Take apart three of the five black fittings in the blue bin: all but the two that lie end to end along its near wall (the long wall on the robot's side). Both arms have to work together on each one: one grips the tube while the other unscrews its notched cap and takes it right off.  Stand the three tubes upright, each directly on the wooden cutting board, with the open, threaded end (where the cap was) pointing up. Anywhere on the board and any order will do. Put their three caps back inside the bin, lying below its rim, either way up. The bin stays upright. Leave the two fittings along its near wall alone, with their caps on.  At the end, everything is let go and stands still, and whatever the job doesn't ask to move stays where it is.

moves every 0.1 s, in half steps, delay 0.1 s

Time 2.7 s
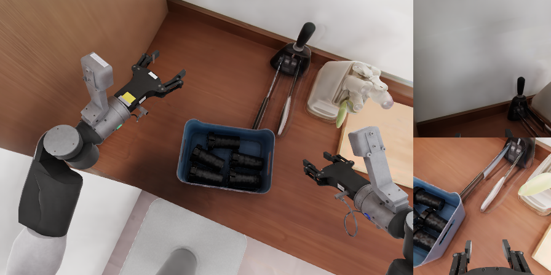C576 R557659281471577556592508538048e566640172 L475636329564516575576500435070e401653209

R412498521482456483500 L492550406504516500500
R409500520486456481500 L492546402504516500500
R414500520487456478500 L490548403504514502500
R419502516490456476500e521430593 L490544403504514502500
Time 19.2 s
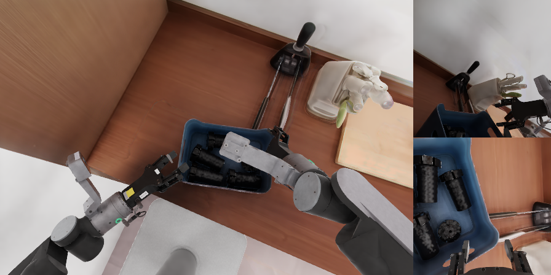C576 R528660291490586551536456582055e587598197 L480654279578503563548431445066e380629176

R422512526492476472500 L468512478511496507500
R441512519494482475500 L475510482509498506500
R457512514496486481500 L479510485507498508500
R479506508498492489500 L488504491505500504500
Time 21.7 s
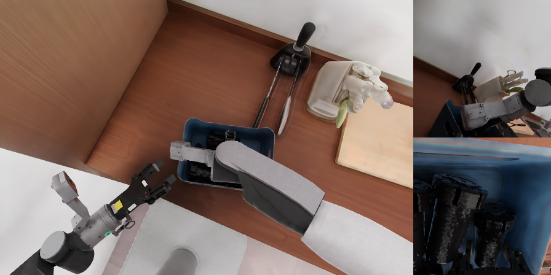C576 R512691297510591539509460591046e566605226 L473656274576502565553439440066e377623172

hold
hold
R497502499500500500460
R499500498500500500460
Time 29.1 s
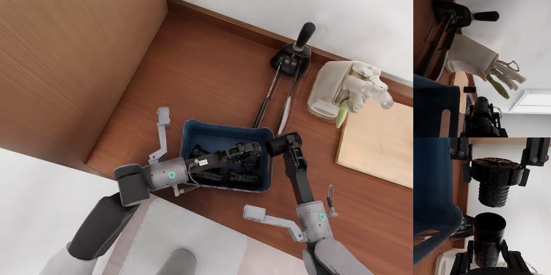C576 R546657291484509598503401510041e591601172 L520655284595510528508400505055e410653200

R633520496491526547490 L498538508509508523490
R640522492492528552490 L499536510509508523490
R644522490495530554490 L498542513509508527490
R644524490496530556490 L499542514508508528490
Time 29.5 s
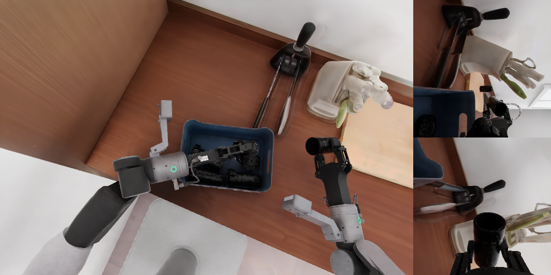C576 R572661290499512599543410512041e591599167 L519662287594523525525403498055e406654209

R641526489501530556490e495514484 L499542514508508528490
R640524488504532556490e494520490 L498542515510508529490e498500548
R638532482506534557490 L495542515509508530490e500500547
R634532482509534553490 L495542515509508530490
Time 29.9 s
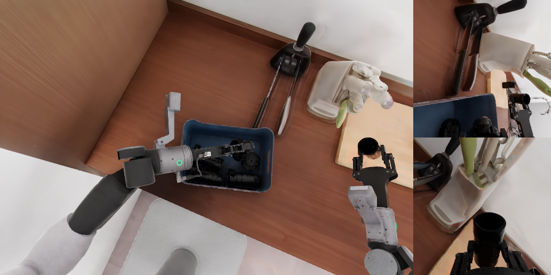C576 R602665288516514598578438496041e590601165 L518670290588541522544411491055e406654217

R629536481513534548490 L497538514509508530490
R626536480516534546490 L495540515508508528490
R607544480516530542490 L495536515508508525490
R591542480515528536490e482550516 L494536513507508526490
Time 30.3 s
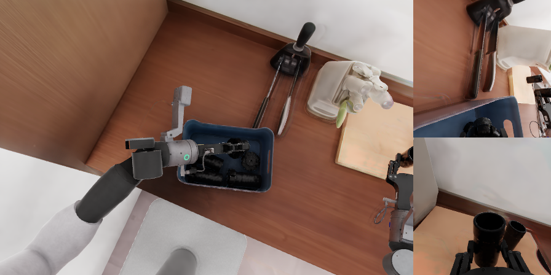C576 R629672283536513592591472469041e589607168 L517678293579557520561422483055e408654224

R557548486512522528490e481552514 L494532509506506525490
R535554488510516524490 L494528509505504520490
R508544498506506513490 L496522505504504514490
R500526500502502503490 L496518505502504511490
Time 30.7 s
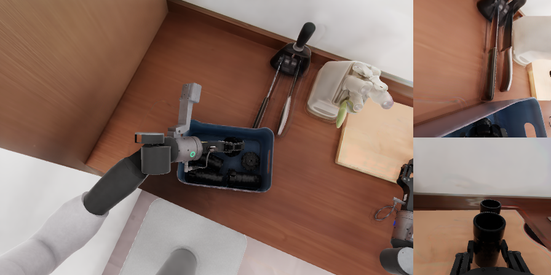C576 R641681281546514588589493454041e586616172 L515684295570569520571434478055e410654229

R497512502 L498512501501502506490
R498504501 L500506500
hold
hold
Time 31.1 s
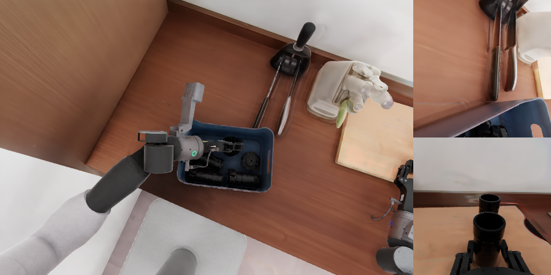C576 R641683281546514588589495454041e585618173 L515686295568571520573437476055e411654231

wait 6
R498500501500500500516 L499500498500500500514
R500500500500500500516 L499500498500500500512
R495492491500498500514 L499492498499500498509
R491486485 L499484498499498494500
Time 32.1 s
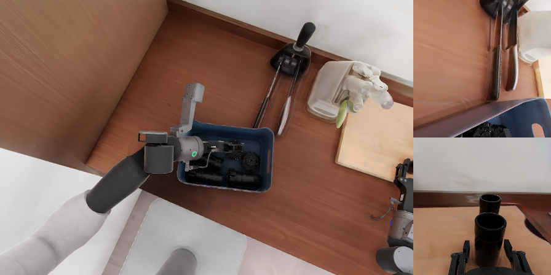C576 R641683281546514588589495454054e585617172 L515686295568571520573436476065e411654230

R484476465 L493476497498496489500
R474468453497496502500 L490472495496496486500
R450472467489484502500 L485468495497496483500
R433476487485476502500 L481466495499494482500
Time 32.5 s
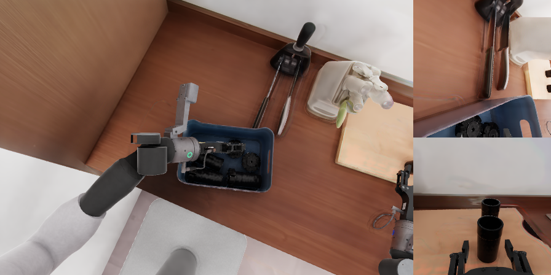C576 R636678275543515589590495457056e588610165 L514681293573565520568430479066e408654228

R410478506479468504500 L479464492496494481500
R398476517476462503500 L477462488495494480500
R385474526475458501500 L474460488496492479500
R378474530472454500500 L473460486496492479500
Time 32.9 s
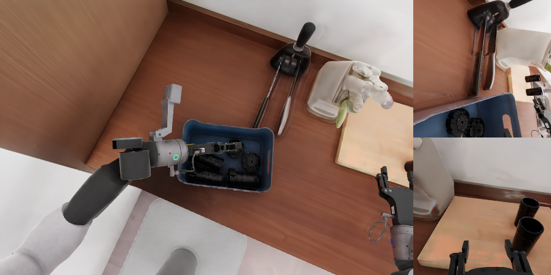C576 R616675276519531593598492482056e590599158 L511673291581554521557420484066e403653221

R372470531472452500500 L469462484494492478500
R372466531474452499500 L467462485494492478500
R367468527473452498500 L465464484495492480500
R366466525472452496500 L464466482496492479500
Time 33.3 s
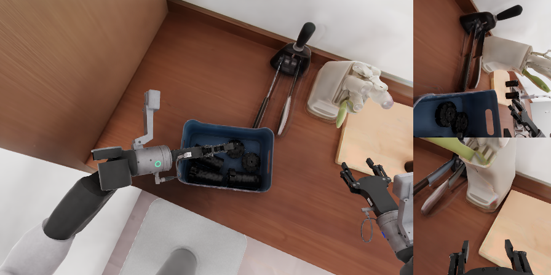C576 R588672281487552584598493520056e590595158 L506664288588541524544411490066e397652212

R363464525472452496500e502526534 L461470482495492480500
R362460523472454496500e502538553 L458474481494492483500
R359468518472456496500 L456474482496490481500e479478438
R358468516474454492500 L455478480496492481500e481474437
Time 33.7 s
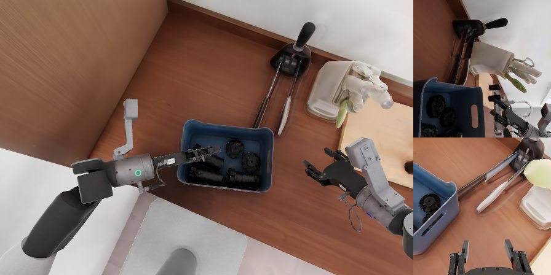C576 R561667283464571560585499553056e591599167 L499657284592527528530405495066e391648201

R359466522475456489500 L456484478494492483500
R359472522476458487500 L454486479493492485500
R364480522476460484500 L454490479493492488500
R369488519477462481500 L456492478494492487500
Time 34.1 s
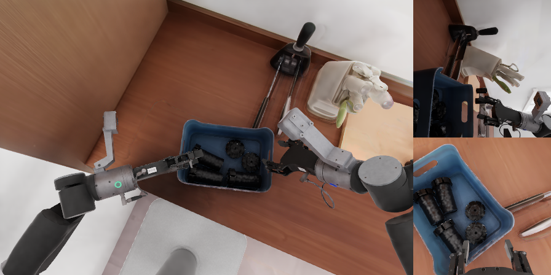C576 R533663285456584531565506575056e588603189 L490653280593516532517402500066e387643190

R378494515479466477500e442484640 L459498478494494490500
R386498513480468475500e429472634 L459508478493494492500
R397502508482470478500 L463508481494494494500
R413504506487474478500 L467512480492494495500
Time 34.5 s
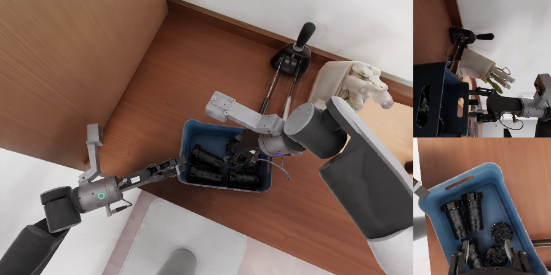C576 R509663287465593506547512587056e577599216 L482653276593510536509401504066e384636181

R438504505490482480500 L474508483495494496500
R450504502492486484500 L480508486
R479502504497494490500e468468531 L489504493
R494500501e488478512 L495500499
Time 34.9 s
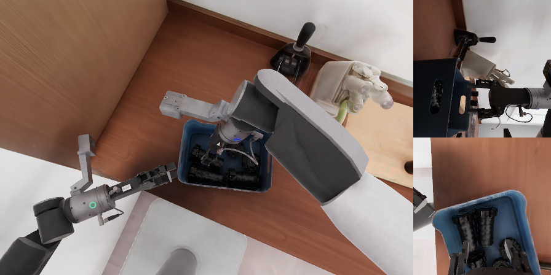C576 R496664287476597495537514592056e565593230 L478654273592509539507401507066e383632176

R509500506
R504500502
R503502501
hold
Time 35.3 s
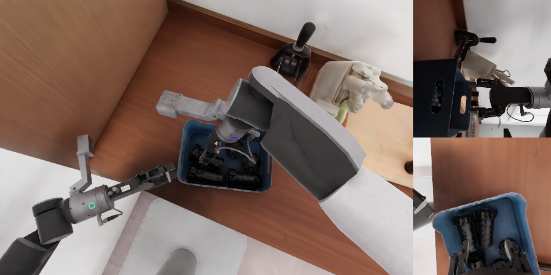C576 R496664288477597496537513592056e563591232 L477654273592509539507401507066e383631175

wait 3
R499516498497498495489
R495534496495496489489
R492554495492494484493
R493566492491494482500e449498531
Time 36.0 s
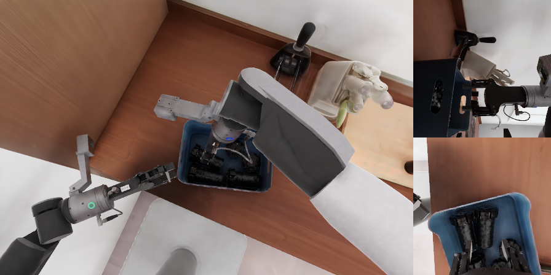C576 R496669288482598493537513592046e560591234 L477654273592509539507401507066e383631175

R496572493492494484500e451504527
R502570499493496485500
R500564500497498490500
R498560497496500493500
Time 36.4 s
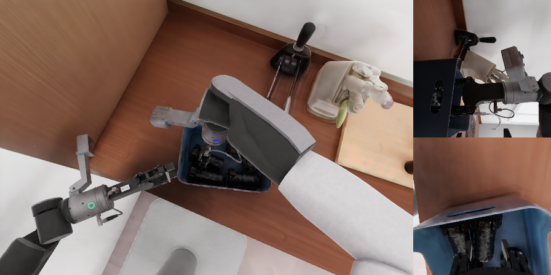C576 R495682287493599488535513593046e551593239 L477654273592509539507401507066e383631175

R499546498
R500534500
R500518500
R499506498
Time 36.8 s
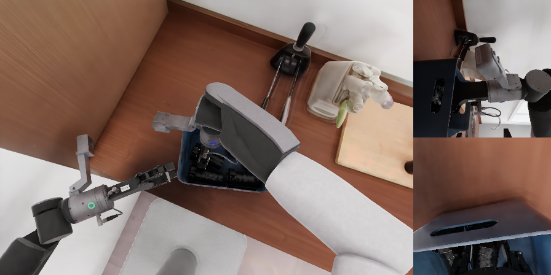C576 R495691287495599487536514592046e548597240 L477654273592509539507401507066e383631175

hold
hold
R500500500500498500460
R500500500500498500460
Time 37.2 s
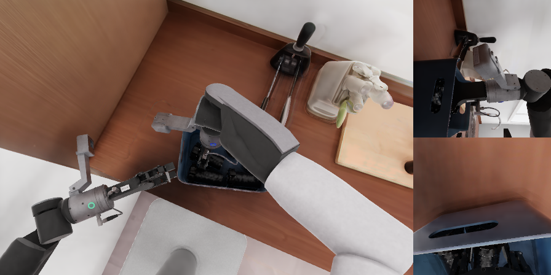C576 R495691287495599487535514592044e548597240 L477654273592509539507401507066e383631175

R500502500500500500460
R500502500500500500460
R500500500500500500460
R500490500 L512496504501502502500
R500478500501500502490 L525490511502504503500
R501452502504500507490 L543482516508508505500
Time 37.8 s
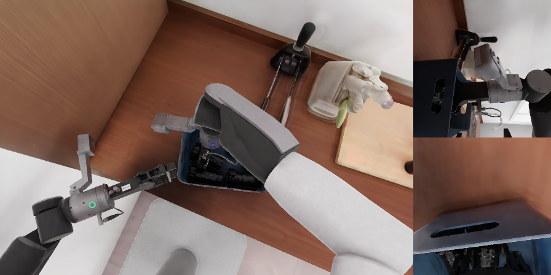C576 R495690287496599487535514593043e548596239 L478654273592511538508401507066e383633177

R501432502505498511490 L554482519511512507500
R526424505510486513490 L564486520512514512500
R553424506514476512490 L568488520511514514500
R579426503519468512490 L569488517511514514500
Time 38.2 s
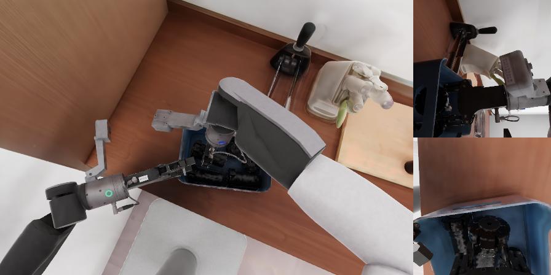C576 R498678286488599491527512596043e557590235 L489653277594516531517401500066e386640187

R591428499522464510490e585432437 L568488515512514516500
R594434492521464508490e579438429 L562488514512512516500
R594438492522464505490 L557486512512512516500
R578452490518472503490 L543488509510510513500
